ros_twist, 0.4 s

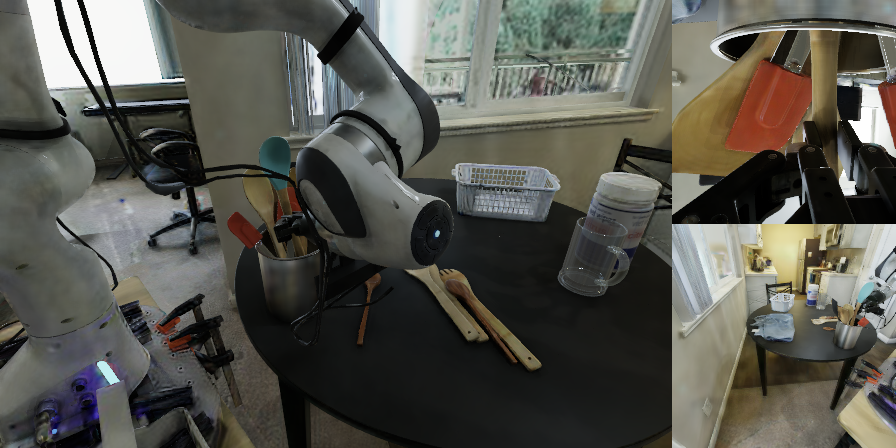R 349 -78 212, 11 93 -34, -99 10 -5, 17. Camera 37 -572 505, 57 68 -47, 75 -66 -3

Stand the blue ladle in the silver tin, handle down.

twist: {linear: {x: 0.002, y: -0.007, z: -0.060}, angular: {x: 0.00, y: 0.01, z: 0.00}}
gripper: {position: 0.000}
